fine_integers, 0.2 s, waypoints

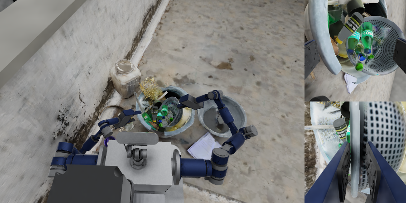R 506 -260 404, 20 52 -83, -5 -84 -54, 16. L 424 65 379, 51 -62 -59, 28 -53 80, 86. Camera -182 -49 1554, 53 0 -85, 3 -100 2
50601,-25954,40366,-25591,1406,-2436,1599,42366,6496,37942,21552,6255,4459,8574

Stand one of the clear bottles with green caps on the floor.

50594,-26458,40601,-25372,1394,-2414,0,42366,6496,37942,21565,6246,4473,8600
